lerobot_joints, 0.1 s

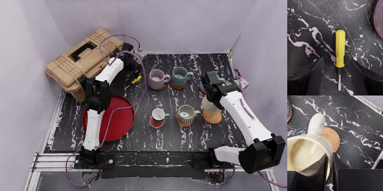R joints 16 72 67 -74 46 69, 235 -344 191, 32 -67 -67, -87 -49 7, 9. L joints -18 136 121 -45 14 23, 519 107 68, 38 -38 -84, -70 -71 1, 42. Camera -172 28 947, 52 2 -86, 0 -100 -2
{"right_j1.pos": 15.6, "right_j2.pos": 72.3, "right_j3.pos": 67.2, "right_j4.pos": -74.0, "right_j5.pos": 46.3, "right_j6.pos": 69.2, "right_grip.pos": 10, "left_j1.pos": -17.8, "left_j2.pos": 135.7, "left_j3.pos": 120.8, "left_j4.pos": -45.1, "left_j5.pos": 14.3, "left_j6.pos": 22.9, "left_grip.pos": 46}

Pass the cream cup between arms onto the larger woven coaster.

{"right_j1.pos": 16.3, "right_j2.pos": 72.2, "right_j3.pos": 64.7, "right_j4.pos": -71.8, "right_j5.pos": 49.6, "right_j6.pos": 72.9, "right_grip.pos": 0, "left_j1.pos": -18.1, "left_j2.pos": 134.3, "left_j3.pos": 117.1, "left_j4.pos": -40.6, "left_j5.pos": 14.7, "left_j6.pos": 22.9, "left_grip.pos": 39}
